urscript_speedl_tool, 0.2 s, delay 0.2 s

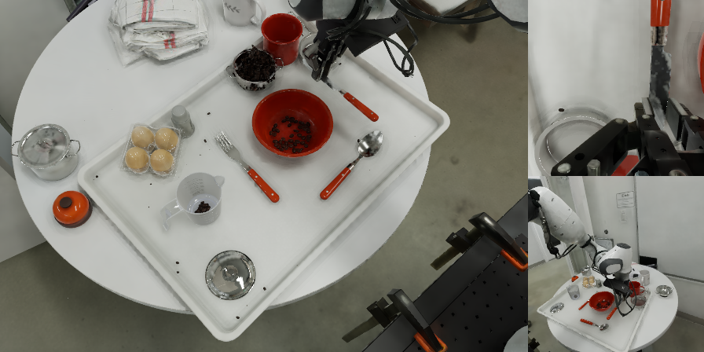R 120 751 630, -11 99 -9, -75 -15 -65, 17. Camera 828, 0 89 46, 100 0 0

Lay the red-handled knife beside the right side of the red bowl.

speedl(in_tool([-0.006, 0.003, 0.043, 0.00, 0.01, 0.03]), a=5)
rq_move(255)
